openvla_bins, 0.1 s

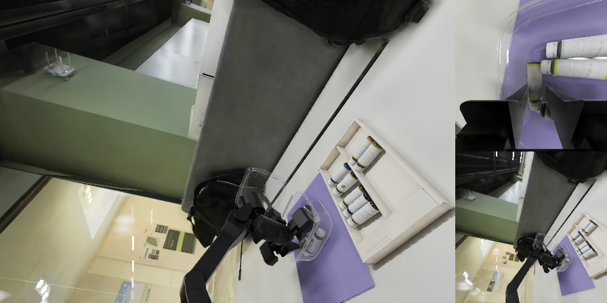R 221 274 637, 77 44 46, 59 -76 -28, 27. Camera 390, -96 -25 -13

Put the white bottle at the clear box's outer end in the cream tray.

129 128 128 128 128 128 62
